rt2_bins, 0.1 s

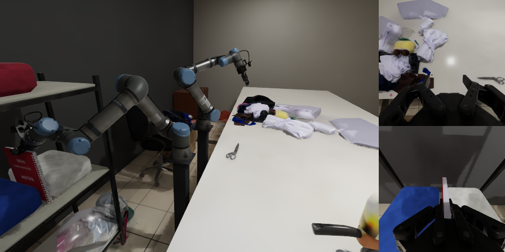R -645 -851 209, -83 2 -56, -1 100 5, 17. L 373 359 420, 48 0 -88, -2 -100 -1, 88. Camera 418 -1400 665, -29 89 -35, 95 31 0

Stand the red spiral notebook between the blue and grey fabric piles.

0 128 128 127 128 128 128 255 128 128 128 128 128 128 0
